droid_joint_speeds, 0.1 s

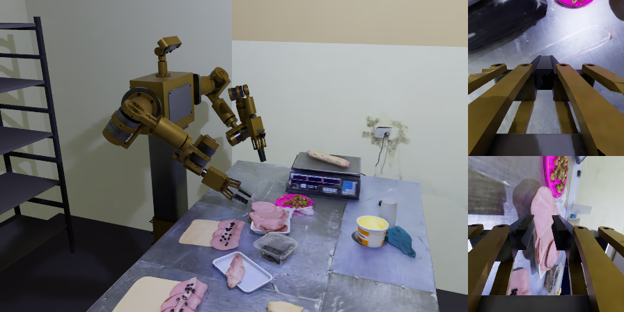R joints -41 105 -18 -88 -5 114 19, 398 -76 66, 88 10 -46, 46 5 89, 28. L joints 43 93 -53 -122 -27 143 -49, 378 253 144, 30 -13 -94, -40 -92 0, 0. Camera 932 -1743 914, -32 88 -34, 94 34 0

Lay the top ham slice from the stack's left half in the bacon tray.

[-0.27, -0.19, 0.19, 0.14, -0.48, -0.28, -0.28, 0.60, 0.00, 0.00, 0.00, 0.00, 0.00, 0.00, 0.00, 1.00]
